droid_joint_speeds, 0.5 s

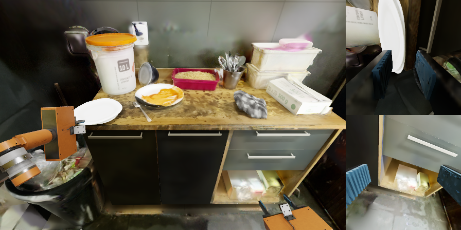R joints 68 -69 -83 -119 14 30 -9, 378 -397 -187, 92 0 -38, 12 -95 29, 88. L joints -123 -58 143 -140 5 100 30, 547 351 51, 86 1 -51, -51 -3 -86, 28. Torso joints 33. Base. Camera 56 -1 456, 81 0 -58, 0 -100 0

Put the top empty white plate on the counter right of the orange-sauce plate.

[0.00, 0.00, 0.00, 0.00, 0.00, 0.00, 0.00, 0.00, -0.03, 0.01, 0.01, 0.02, 0.01, -0.04, 0.03, 0.79, 0.000, 0.000, 0.000, -0.004]
